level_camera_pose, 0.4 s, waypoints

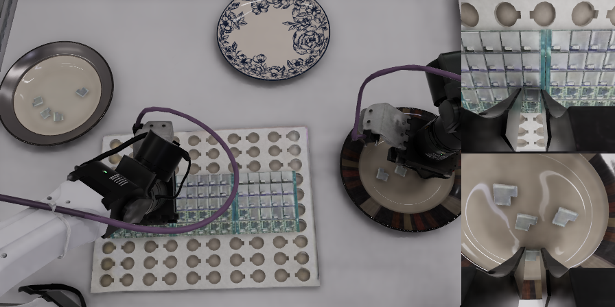R 267 830 288, -21 98 6, 27 0 96, 18. L -181 818 219, 0 94 35, 100 0 1, 22. Camera 854, -7 93 36, 100 8 0
R567708322479598506527500596018 L455704305500594535600500501022

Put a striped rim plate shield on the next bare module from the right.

R567707322479598505527501596013
